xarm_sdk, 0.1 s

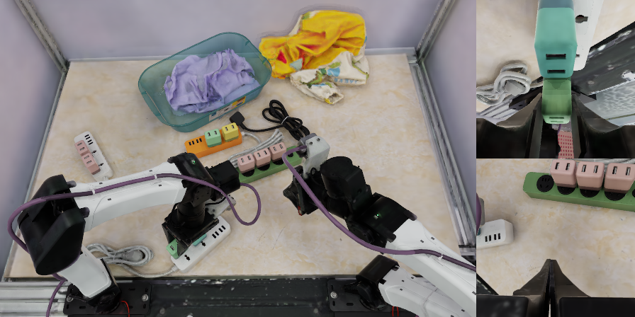R 200 -118 154, 62 59 -52, 55 -80 -26, 0. L 101 132 88, -13 14 -98, -73 -69 -1, 26. Camera -171 -41 951, 50 4 -87, 0 -100 -5
right.set_servo_cartesian([199.6, -117.8, 154.5, -153.6, -54.5, 12.5])
right.set_gripper_position(0)
left.set_servo_cartesian([101.4, 132.2, 88.1, -179.7, 11.1, -46.5])
left.set_gripper_position(257)

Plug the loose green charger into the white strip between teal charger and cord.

right.set_servo_cartesian([199.6, -117.8, 154.7, -153.6, -54.6, 12.5])
left.set_servo_cartesian([105.6, 128.3, 83.9, -179.9, 10.2, -46.5])
left.set_gripper_position(0)
